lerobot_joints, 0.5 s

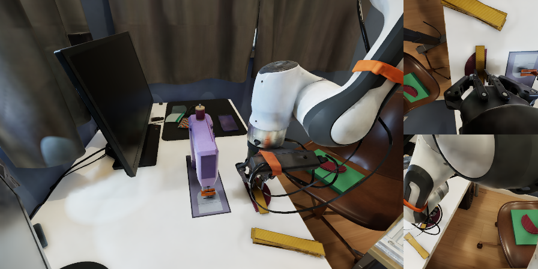R joints 32 25 13 -133 -15 157 81, 339 381 33, -2 -1 -100, 37 93 -1, 25. Camera 98 691 460, 74 -39 -55, -48 -88 -2
{"j1.pos": 32.5, "j2.pos": 25.1, "j3.pos": 13.4, "j4.pos": -132.9, "j5.pos": -14.6, "j6.pos": 156.6, "j7.pos": 80.8, "grip.pos": 29}

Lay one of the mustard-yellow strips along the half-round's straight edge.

{"j1.pos": 33.5, "j2.pos": 27.4, "j3.pos": 12.1, "j4.pos": -131.2, "j5.pos": -16.4, "j6.pos": 157.8, "j7.pos": 81.6, "grip.pos": 16}
